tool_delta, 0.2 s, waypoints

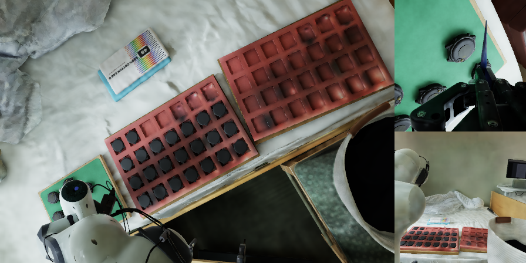R -649 1044 -235, -41 80 -44, -9 -52 -85, 7. Camera 1137, -20 98 9, 98 20 0

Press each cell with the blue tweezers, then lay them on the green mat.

R516484493510514525493
